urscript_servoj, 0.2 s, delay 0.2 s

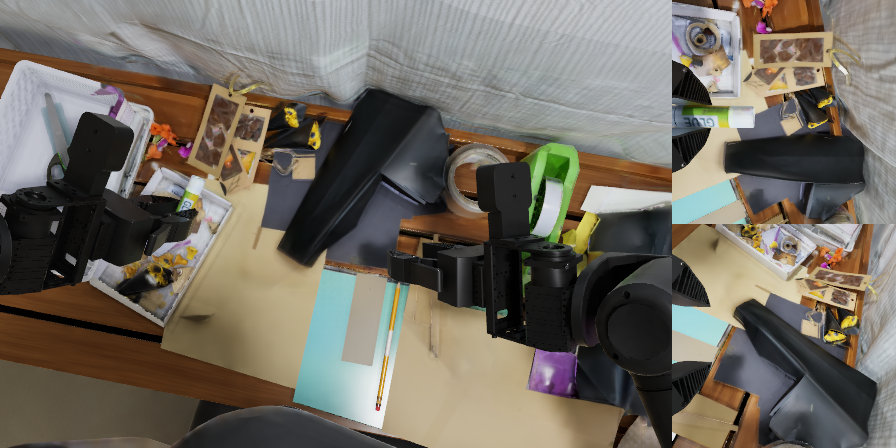R joints -13 -31 34 -109 -77 68 -22, 311 -23 180, 12 55 -82, 47 -76 -44, 46. L joints 37 54 6 -127 68 47 13, 274 267 182, 40 -32 -86, -24 -94 24, 18. Camera 159 27 1021, 19 6 -98, 30 -95 0
servoj([-0.2211, -0.5423, 0.5975, -1.8981, -1.3520, 1.1898, -0.3796]) # right
rq_move(131) # right
servoj([0.6439, 0.9428, 0.1061, -2.2226, 1.1938, 0.8214, 0.2277]) # left
rq_move(208) # left

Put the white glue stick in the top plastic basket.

servoj([-0.7448, -0.5889, 1.0980, -1.7276, -0.8490, 1.2410, 0.1844]) # right
servoj([0.4244, 0.8782, 0.2491, -1.9655, 1.6346, 1.0192, 0.6947]) # left
rq_move(245) # left
